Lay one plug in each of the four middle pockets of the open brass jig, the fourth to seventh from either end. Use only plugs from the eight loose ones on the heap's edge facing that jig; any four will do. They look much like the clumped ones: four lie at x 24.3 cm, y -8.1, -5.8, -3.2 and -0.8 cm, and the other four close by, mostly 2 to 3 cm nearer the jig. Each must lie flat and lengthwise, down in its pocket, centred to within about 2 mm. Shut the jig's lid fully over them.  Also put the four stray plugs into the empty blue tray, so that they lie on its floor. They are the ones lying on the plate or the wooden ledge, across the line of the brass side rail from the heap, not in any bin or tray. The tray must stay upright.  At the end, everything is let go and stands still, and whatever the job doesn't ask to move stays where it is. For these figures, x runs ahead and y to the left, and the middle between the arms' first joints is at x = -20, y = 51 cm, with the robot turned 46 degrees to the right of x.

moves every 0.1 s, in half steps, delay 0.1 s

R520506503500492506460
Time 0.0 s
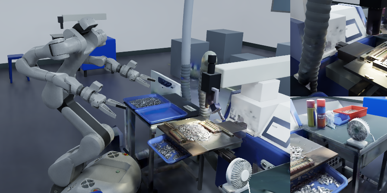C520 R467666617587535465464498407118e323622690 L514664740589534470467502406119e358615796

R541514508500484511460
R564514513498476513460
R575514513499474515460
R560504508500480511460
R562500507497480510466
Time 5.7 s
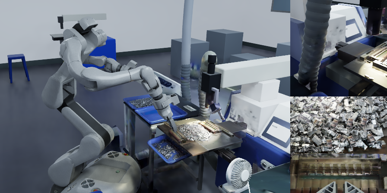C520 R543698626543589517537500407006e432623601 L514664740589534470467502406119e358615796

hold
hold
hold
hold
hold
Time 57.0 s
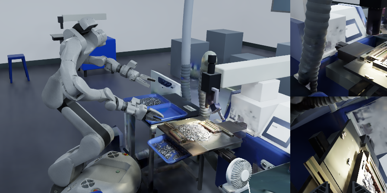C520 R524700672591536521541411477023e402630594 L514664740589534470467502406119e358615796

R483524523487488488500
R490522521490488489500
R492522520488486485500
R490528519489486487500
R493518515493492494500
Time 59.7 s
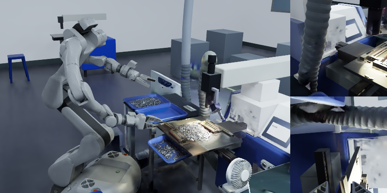C520 R526711679592523533523403502023e406637600 L514664740589534470467502406119e358615796

R530500506
R523498504
R520496501
R515490499502502499500
R510484498504502501500
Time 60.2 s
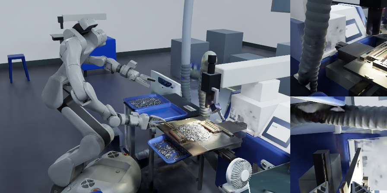C520 R530712680592523533523403502023e408638601 L514664740589534470467502406119e358615796

R506472500510502503500
R508462497512504504500
R508450493522506507500
R509444490529508509500
R510438486534508511500
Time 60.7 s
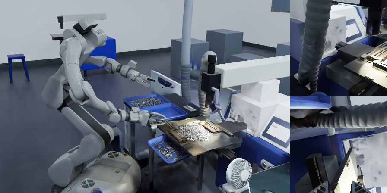C520 R530704680592523533529405486023e406635598 L514664740589534470467502406119e358615796

R511438483536508510500e466482478
R513436478536508510500e467482480
R504452477535508515500
R507450474535506515500
R514446469536506512500
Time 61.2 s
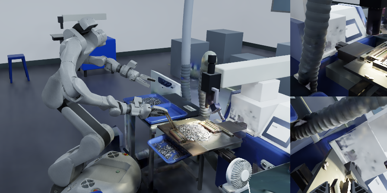C520 R532690676591523534537419455023e400630594 L514664740589534470467502406119e358615796

R520444463536508512500
R520446461536508512500
R521448458536508510500
R520452456534510511500
R521458452534512511500
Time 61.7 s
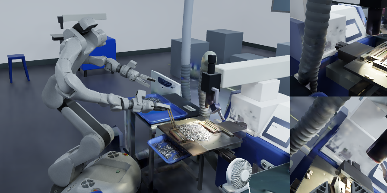C520 R536679667591523534541443429023e395624590 L514664740589534470467502406119e358615796

R523460451536510510500e481492494
R522466449536512510500e482494496
R514482450535512513500
R514486452535512513500
R520482450534512511500
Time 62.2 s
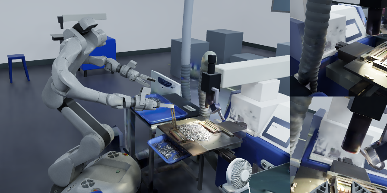C520 R540672656592522532538473411023e392622589 L514664740589534470467502406119e358615796

R519486453534512511500
R519490453534512511500
R520494454535512513500
R520496456535514513500
R520498456533514514500
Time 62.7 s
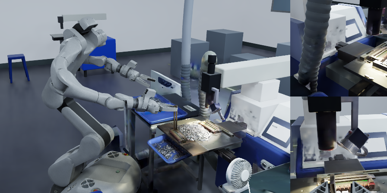C520 R545672644593524529528506404023e391621588 L514664740589534470467502406119e358615796

R520500461530512512500
R516496473518508508500e499506503
R516492479515506505500
R503518486516506509500
R505518483514506510500
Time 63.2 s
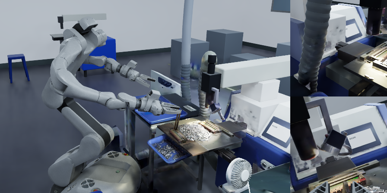C520 R548672636593527526518527405023e391621588 L514664740589534470467502406119e358615796

R508504486511504507500
R505500492508502504500
R506496493507502502500
R508496493507502502500
R508496493508502504500
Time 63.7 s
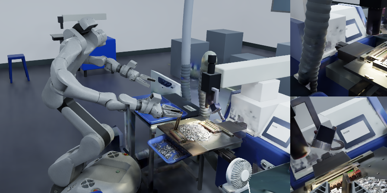C520 R549674634593529525514535407023e392622588 L514664740589534470467502406119e358615796

R507498491508502504500
R508496493505502502500
R507494495
R506492500
R506494498
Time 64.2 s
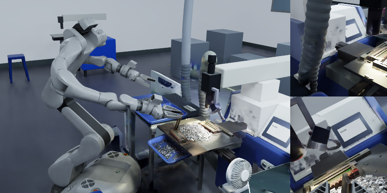C520 R550675632592529524512538408023e392622588 L514664740589534470467502406119e358615796

R504494499
R504492501
R504492501
R503494501
hold
hold
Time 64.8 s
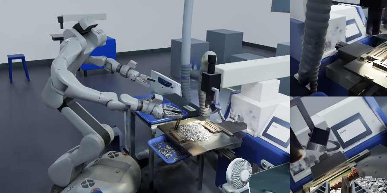C520 R550674632592529524512538408023e393622589 L514664740589534470467502406119e358615796

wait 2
R504504492507502502500
R507510485513506506500
R510518475518510508500
R511522472521512511500
R512526470523512511500
R512528470524512513500
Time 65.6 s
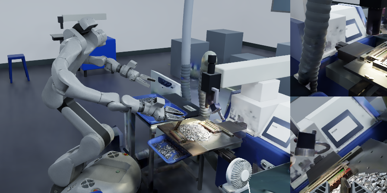C520 R553678626592532522501554416023e395622589 L514664740589534470467502406119e358615796

R512530470524512513500
R513530472524512513500
R514530474524514513500
R512530474523514511500
R510532475521514511500
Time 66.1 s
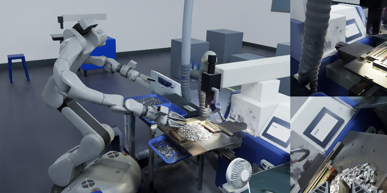C520 R557685618591538518485570431023e398625590 L514664740589534470467502406119e358615796

R509538473522514513500
R506542476524514513500e511524513
R507542478524516513500e510526516
R496558484524516514500
R497558486523516515500
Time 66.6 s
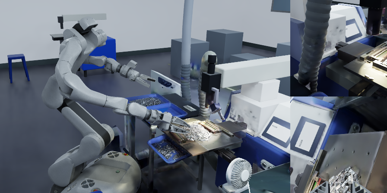C520 R559693612589543515469581450023e401628593 L514664740589534470467502406119e358615796

R499550485521514511500
R498544490521512510500
R497536492515510507500
R493528494513508506500
R491526493510506505500
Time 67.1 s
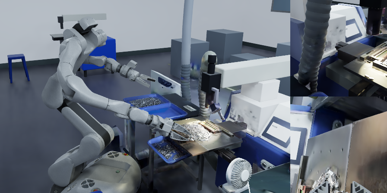C520 R560701609587547513459585467023e403631595 L514664740589534470467502406119e358615796

R489524493510506505500
R492520496508504504500
R492518496505502502500
R492512495
R489508493
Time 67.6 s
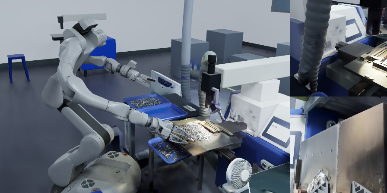C520 R559704608587548514456586473023e403632595 L514664740589534470467502406119e358615796

R488506490
R491506493
R492508496
R495508498
R496508499
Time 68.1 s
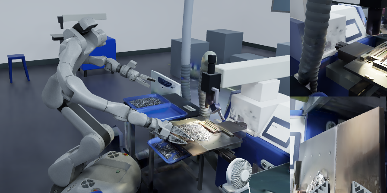C520 R558704606587548514456586473023e403632595 L514664740589534470467502406119e358615796

R496508499
R496508499
R496506499
R497504499
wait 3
R492490495490492502500 L514512486500504500460
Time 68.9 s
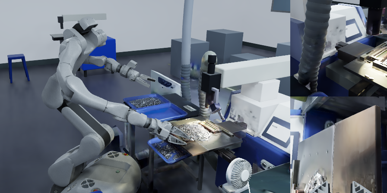C520 R557704606586549514456586473023e402631594 L514664740589534470467502406119e359618797

R484480491477482502500 L528524473500508500460
R484474491474478503500 L541532461500510500460
R485474493475480503500 L548534457500512500460
R488478496479482501500 L545530460500510500460
R489484500480484503500 L546530457500510500480
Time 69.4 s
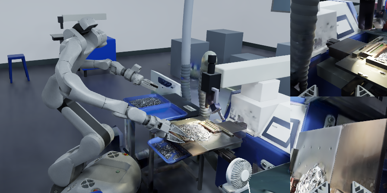C520 R553700605583553517460578451023e401626591 L523672733586535464460503408027e369631798

R488486502480484503500 L547534455500512500500
R489482504479482501500 L551534454500514500500
R492488501487488500500 L533518469500508500500
R492490503486488503500 L534518471500508500500
R488492507482486502500 L539532462500510500500
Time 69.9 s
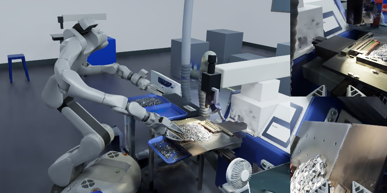C520 R550698605580557519465569436023e400622589 L532680724583536457453503412023e383644798

R488486509479484501500 L549538454500512500500
R491492505488488502500 L534520471498508501500
R491492505488488502500 L534520471500508500500
R488494507482486502500 L541532461500510500500
R487492511477484502500 L549536454500512500500
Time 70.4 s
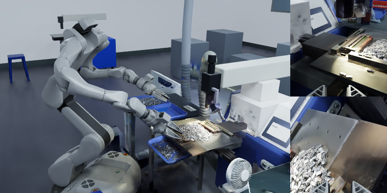C520 R548696607577561520473558424023e400620588 L541688715578537450445502416023e396651798

R492494507485488501500 L535518472500508500500
R491494510487488500500 L535518472500508500500
R487494511482486502500 L541530461500510500500
R486492514480484503500 L549534454500512500500
R492494507488488502500e501502502 L535516472500508500500
